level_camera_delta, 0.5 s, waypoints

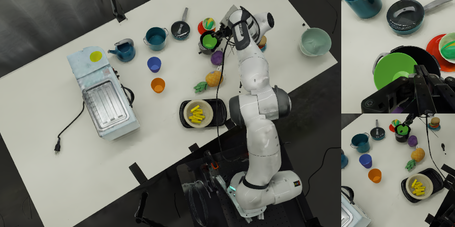R 240 1278 724, -60 77 22, 54 19 82, 4. Camera 1389, 0 98 22, 100 0 0

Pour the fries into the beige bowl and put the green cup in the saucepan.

R501524513504500501496
